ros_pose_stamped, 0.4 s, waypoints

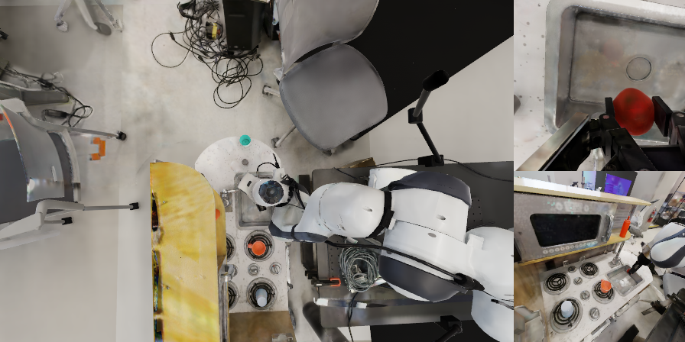R 571 -179 49, 12 4 -99, -22 98 2, 42. Camera 565 -215 1078, 0 -6 -100, -100 0 0
pose: {position: {x: 0.5713, y: -0.1792, z: 0.0494}, orientation: {x: -0.109, y: 0.992, z: 0.016, w: 0.063}}
gripper: {position: 0.0421}

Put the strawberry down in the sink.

pose: {position: {x: 0.5720, y: -0.1477, z: -0.0125}, orientation: {x: -0.096, y: 0.992, z: 0.009, w: 0.085}}
gripper: {position: 0.0022}
